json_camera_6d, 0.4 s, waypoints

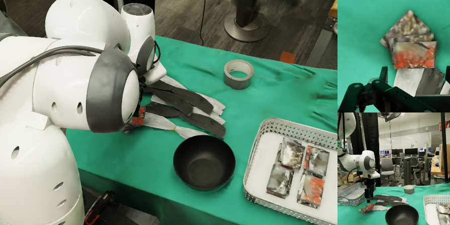R -95 -22 1101, -7 66 75, 9 -75 66, 80. Camera 961, 0 -56 -83
{"arm": {"position": [-0.095, -0.022, 1.101], "rotation": [-0.993, -0.114, 0.003, 0.088, -0.746, 0.660], "gripper": 0.080}}

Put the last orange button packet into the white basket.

{"arm": {"position": [-0.103, 0.006, 1.142], "rotation": [-0.994, -0.108, 0.018, 0.093, -0.755, 0.649], "gripper": 0.080}}
